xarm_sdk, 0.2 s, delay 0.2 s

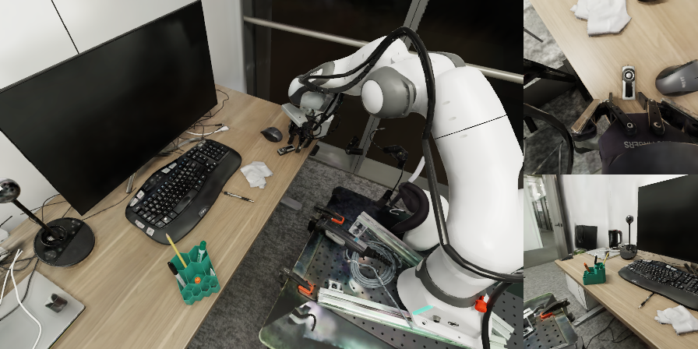R 590 -359 19, 15 32 -94, 87 -49 -2, 59. Camera 235 444 837, 36 -55 -76, -84 -54 0
arm.set_servo_cartesian([590.0, -359.3, 19.4, -178.7, -20.6, 60.4])
arm.set_gripper_position(571)

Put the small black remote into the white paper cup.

arm.set_servo_cartesian([596.1, -361.5, 14.8, -180.0, -19.9, 60.5])
arm.set_gripper_position(146)
